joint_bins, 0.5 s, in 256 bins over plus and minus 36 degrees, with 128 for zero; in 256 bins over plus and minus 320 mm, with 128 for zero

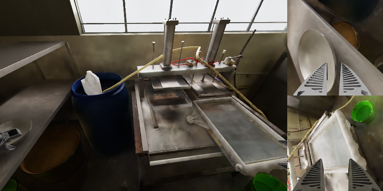R joints -130 -23 63 -147 156 11 -41, 292 -544 242, 67 -21 -72, -69 20 -70, 80. L joints 59 55 -15 -65 31 16 -42, 442 817 67, 43 45 -79, -56 -55 -62, 39. Base. Camera 53 25 712, 81 0 -59, 0 -100 0

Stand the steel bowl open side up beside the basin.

128 128 128 128 128 128 128 170 190 128 74 49 124 165 100 85 128 128 128
